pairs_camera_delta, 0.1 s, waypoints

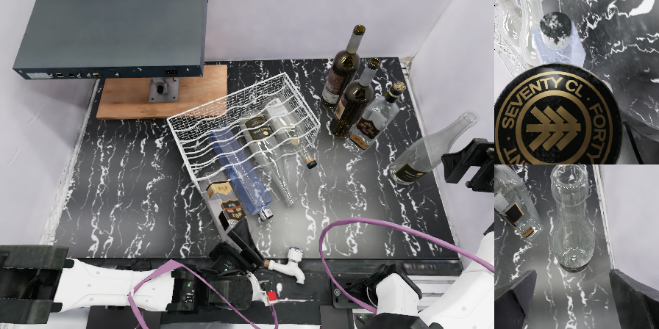R 456 -13 579, 10 -65 75, 99 8 -6, 76. L -22 167 705, 48 -40 78, -47 63 62, 63. Camera 789, -2 -42 -91

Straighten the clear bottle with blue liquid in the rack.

R: rotation rx=+0.1 ry=-0.5 rz=-0.4 grip=+1 | L: position x=-1 y=-12 z=+17 rotation rx=-2.7 ry=+2.0 rz=+2.2 grip=-37
